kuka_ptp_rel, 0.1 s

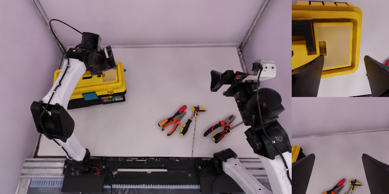R joints 19 37 66 -29 13 13, 233 -256 426, 99 11 -1, 11 -97 -21, 89. L joints -12 99 96 -52 2 -25, 411 203 227, 57 -16 -80, 14 -95 29, 74. Camera -172 -7 975, 50 3 -87, 1 -100 -3

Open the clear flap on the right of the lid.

L: PTP_REL {A1 0.01, A2 -0.02, A3 0.02, A4 -0.01, A5 0.01, A6 0.06}
L: GRIP(74.4)
